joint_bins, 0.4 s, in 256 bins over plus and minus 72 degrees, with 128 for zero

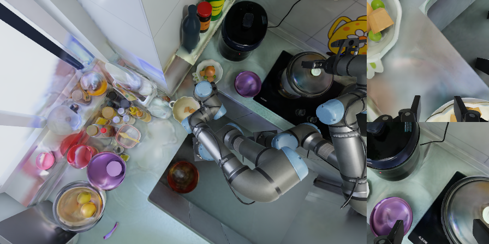R joints -73 -55 -112 -77 83 15, 378 -272 428, 48 0 -88, 0 -100 0, 88. L joints -59 -69 -144 -53 86 109, 335 231 111, 10 -5 -99, -98 -20 -9, 46. Camera 79 353 1202, 10 -1 -100, -9 -100 0

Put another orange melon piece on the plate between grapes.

128 128 128 128 128 128 255 160 156 116 114 119 191 131
